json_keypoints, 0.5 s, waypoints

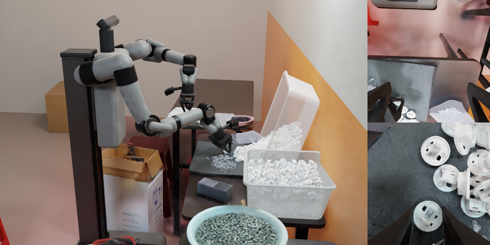R 500 85 28, 39 32 -86, 64 -77 1, 31. L 307 185 182, -3 1 -100, -2 100 1, 89. Camera 471 -1757 830, -9 94 -34, 100 9 0
{"right": {"points": [452.5, 47.6, 131.9, 483.2, 105.2, 28.0, 515.9, 65.7, 28.4]}, "left": {"points": [309.7, 184.3, 302.4, 305.6, 239.5, 182.8, 307.5, 130.5, 182.1]}}

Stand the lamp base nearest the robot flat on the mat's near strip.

{"right": {"points": [451.7, 42.3, 140.8, 484.4, 104.7, 41.0, 513.3, 68.6, 38.6]}, "left": {"points": [311.8, 192.0, 299.7, 305.7, 233.2, 175.9, 319.2, 130.8, 184.4]}}
